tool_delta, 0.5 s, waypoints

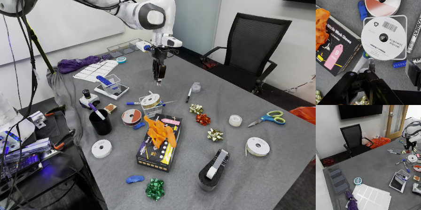R -28 445 669, -16 94 -28, -27 23 93, 53. Camera 616, -4 66 75, 100 5 0

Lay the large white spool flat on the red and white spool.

R498491520499506502501
